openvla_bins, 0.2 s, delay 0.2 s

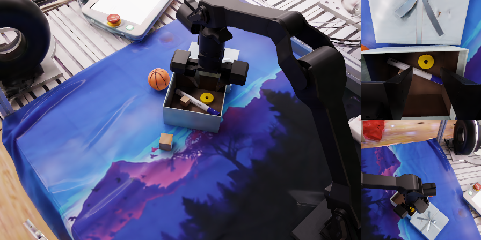R 71 -91 884, 1 55 84, 97 21 -15, 46. Camera 711, 1 -60 -80

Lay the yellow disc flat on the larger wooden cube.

128 131 132 128 128 128 140
